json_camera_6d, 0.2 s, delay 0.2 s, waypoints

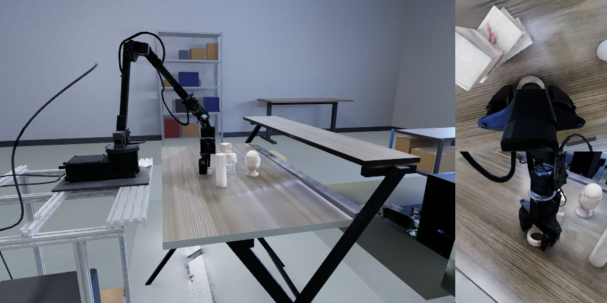R -73 52 890, 1 98 22, -5 22 -97, 56. Camera 283, 0 -97 -24
{"arm": {"position": [-0.073, 0.052, 0.890], "rotation": [0.999, 0.001, -0.049, -0.048, 0.219, -0.974], "gripper": 0.056}}

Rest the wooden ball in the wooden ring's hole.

{"arm": {"position": [-0.073, 0.052, 0.889], "rotation": [0.999, 0.000, -0.053, -0.052, 0.212, -0.976], "gripper": 0.056}}
